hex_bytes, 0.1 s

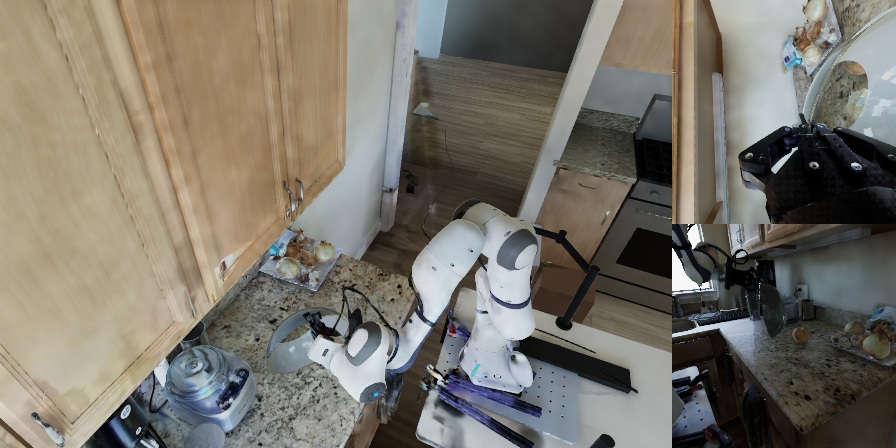R -84 990 760, -49 27 83, 15 96 -22, 6. Camera 1273, 0 64 77, 100 0 0

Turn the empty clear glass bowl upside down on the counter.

80385D6FF8A87F6802FF3
